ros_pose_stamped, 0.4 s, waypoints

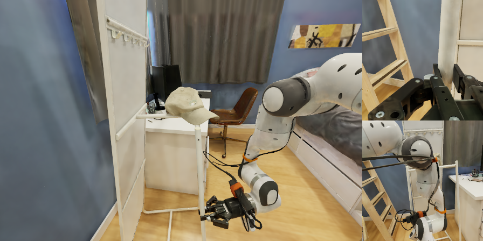R 416 191 -112, 24 97 -5, 97 -24 -1, 21. Camera 101 420 481, 84 -38 -39, -43 -90 -3
pose: {position: {x: 0.4157, y: 0.1911, z: -0.1122}, orientation: {x: -0.573, y: -0.443, z: -0.540, w: 0.428}}
gripper: {position: 0.0205}

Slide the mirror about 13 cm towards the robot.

pose: {position: {x: 0.3746, y: 0.1791, z: -0.1108}, orientation: {x: -0.575, y: -0.462, z: -0.510, w: 0.443}}
gripper: {position: 0.0002}
